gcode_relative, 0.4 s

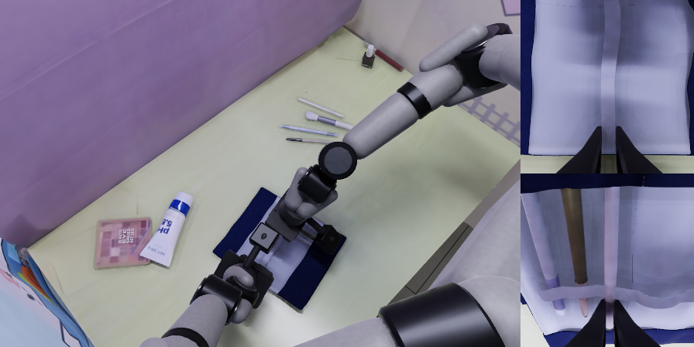R 337 -7 21, 26 5 -96, -17 99 0, 5. L 301 107 24, 8 -50 -86, -99 -17 0, 10. Camera 103 303 889, 35 -37 -86, -72 -69 0

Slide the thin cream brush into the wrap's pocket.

T1 G91 G1 X-0.6 Y0.1 Z-0.9 A0.0 B-0.2 C0.0 S20.2
T2 G91 G1 X0.0 Y0.0 Z0.0 A0.0 B0.0 C0.0 S0.0
